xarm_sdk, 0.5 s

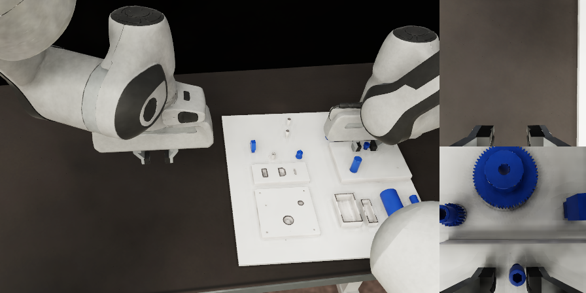R 469 -387 33, 1 1 -100, -6 -100 -1, 26. L 408 57 129, 0 0 -100, -6 -100 0, 27. Camera -98 27 708, 66 -11 -74, -14 -99 2
right.set_servo_cartesian([468.5, -386.9, 33.4, -179.3, -0.5, -3.7])
right.set_gripper_position(281)
left.set_servo_cartesian([408.1, 56.7, 128.8, 179.9, 0.2, -3.3])
left.set_gripper_position(294)

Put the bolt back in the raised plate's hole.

right.set_servo_cartesian([403.3, -419.2, 108.0, -180.0, -0.4, -3.6])
right.set_gripper_position(292)
left.set_servo_cartesian([408.1, 56.8, 128.9, 179.8, 0.2, -3.3])
left.set_gripper_position(301)
